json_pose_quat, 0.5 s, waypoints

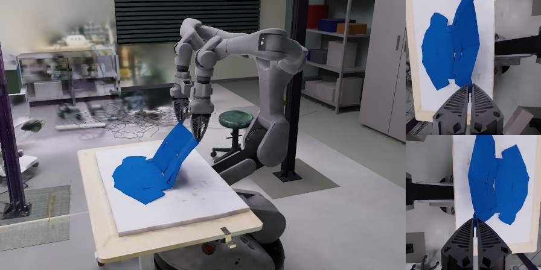R 420 -106 221, 6 1 -100, 100 -1 6, 8. L 427 164 226, 10 0 -99, -99 0 -10, 8. Camera 961 1686 828, -32 -88 -34, -94 34 0
{"right": {"position": [0.420, -0.106, 0.221], "rotation": [0.019, 0.709, 0.704, 0.026], "gripper": 0.008}, "left": {"position": [0.427, 0.164, 0.226], "rotation": [0.036, -0.705, 0.707, -0.035], "gripper": 0.008}}

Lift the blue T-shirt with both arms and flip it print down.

{"right": {"position": [0.308, -0.109, 0.096], "rotation": [0.018, 0.707, 0.707, 0.018], "gripper": 0.000}, "left": {"position": [0.312, 0.167, 0.098], "rotation": [0.023, -0.705, 0.708, -0.018], "gripper": 0.000}}
